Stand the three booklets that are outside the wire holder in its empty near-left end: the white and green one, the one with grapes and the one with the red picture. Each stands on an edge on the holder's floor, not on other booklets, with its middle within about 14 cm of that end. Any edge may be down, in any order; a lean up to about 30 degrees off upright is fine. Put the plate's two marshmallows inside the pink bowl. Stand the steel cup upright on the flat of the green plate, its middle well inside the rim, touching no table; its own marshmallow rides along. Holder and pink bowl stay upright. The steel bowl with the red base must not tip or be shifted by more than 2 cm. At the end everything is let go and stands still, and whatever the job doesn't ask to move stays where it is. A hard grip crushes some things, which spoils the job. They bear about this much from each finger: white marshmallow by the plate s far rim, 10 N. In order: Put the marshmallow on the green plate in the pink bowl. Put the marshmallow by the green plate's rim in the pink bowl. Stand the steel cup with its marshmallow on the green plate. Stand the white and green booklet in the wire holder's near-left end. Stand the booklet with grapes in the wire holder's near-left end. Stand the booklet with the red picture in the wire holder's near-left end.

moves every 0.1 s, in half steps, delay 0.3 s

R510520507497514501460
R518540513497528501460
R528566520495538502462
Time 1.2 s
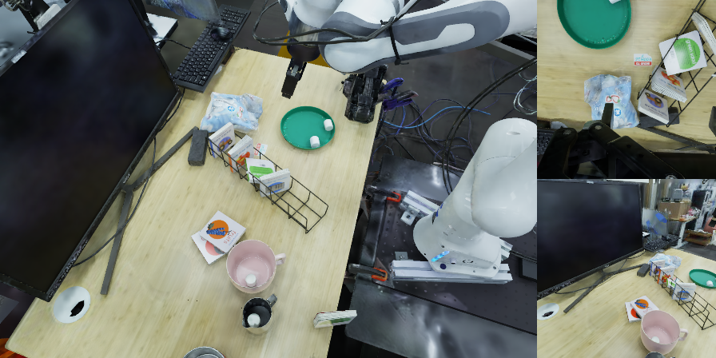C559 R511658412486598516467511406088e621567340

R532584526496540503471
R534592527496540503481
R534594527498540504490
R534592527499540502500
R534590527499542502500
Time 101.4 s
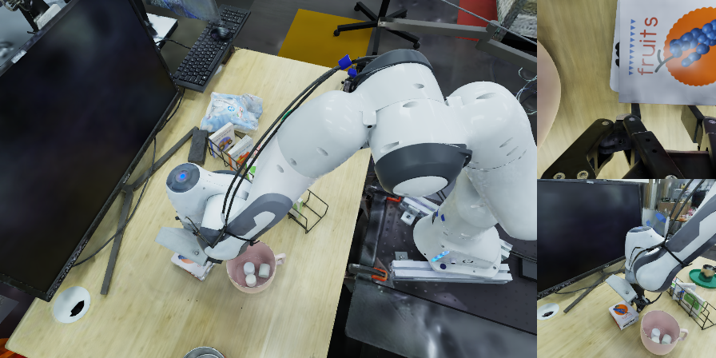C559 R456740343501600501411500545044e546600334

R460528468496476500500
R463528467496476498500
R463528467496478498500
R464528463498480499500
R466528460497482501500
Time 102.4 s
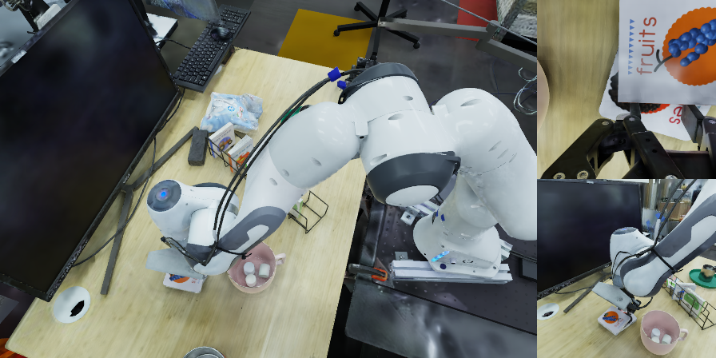C559 R448740333501600501402500520044e544605332

R479526450
R479526450
R480526449
R480528449
R480528449
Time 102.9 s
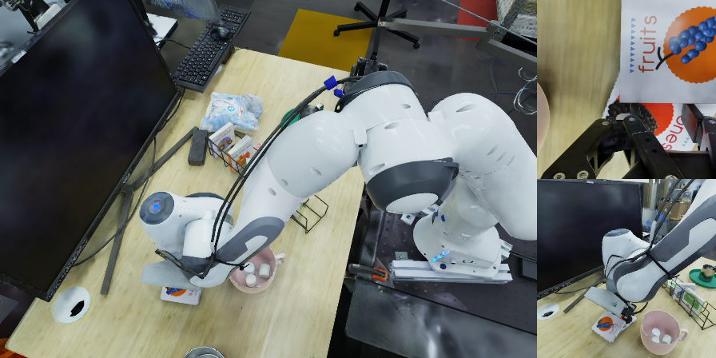C559 R446740326501600501401501515044e543607330

R479526450
R480526453500506500500
R480526462500506500500
R482526467500506500500
R482526472500506500500
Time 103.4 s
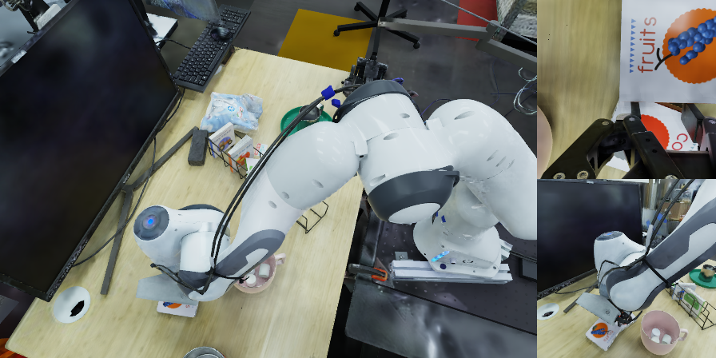C559 R445740318501600501401501515044e542608327

R484528477500506500500
R484526477
R485526475
R486526478
R487524481
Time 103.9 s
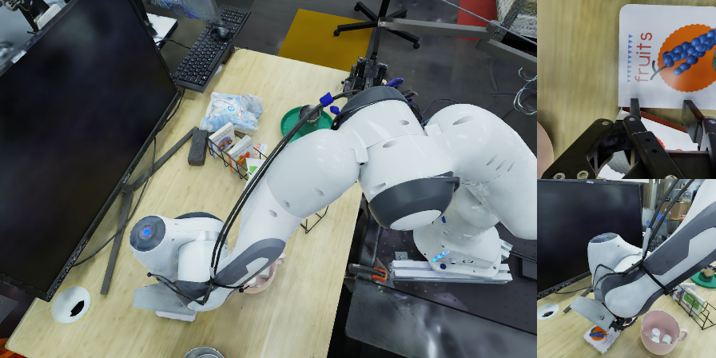C559 R444740314501600501401500515044e542609325

R487522485
R488522488
R489520490
R488520492
R488520492498506499500
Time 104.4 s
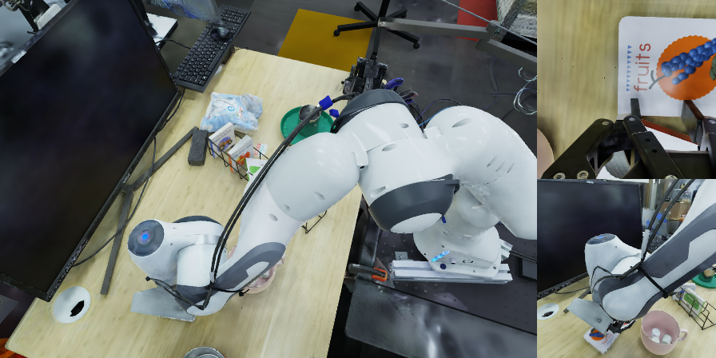C559 R444740312500600501401500515044e542610324

R488520492498506499500
R488520492
R488520492
R490520493
R493520497
R495520497
R496520498
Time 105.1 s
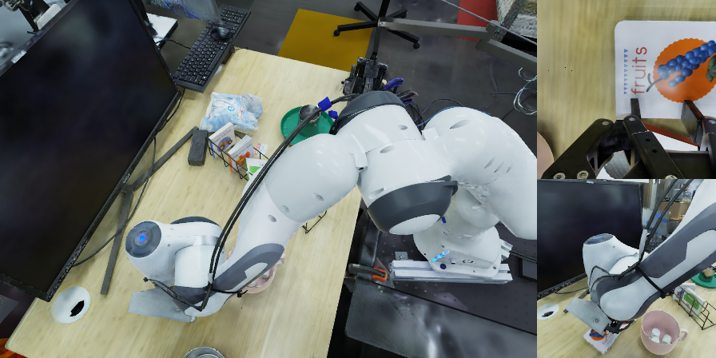C559 R443740311501600501401501517044e542611324

R498520499
R498520499
R498520499
R498520499
R498520499
R498520499
R498520499
R499500502
R498482504
R496464505499488502500
R492448503501478503500
R487448498501462503500
R485450495502450501500
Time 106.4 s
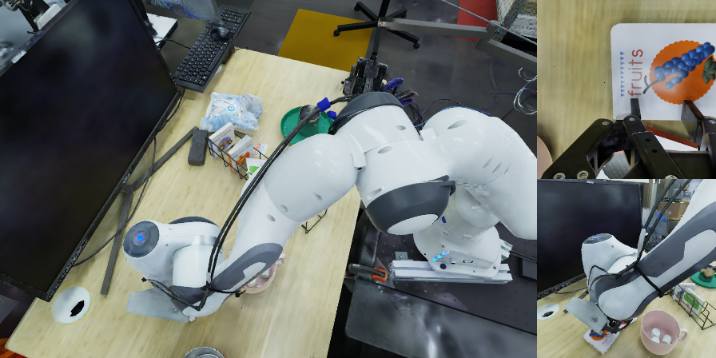C559 R442740311501600500402501517044e541611325

R484460492502444501500
R482470491502440501500
R480478491502438501500
R479484492504438502500
R478488494504438502500
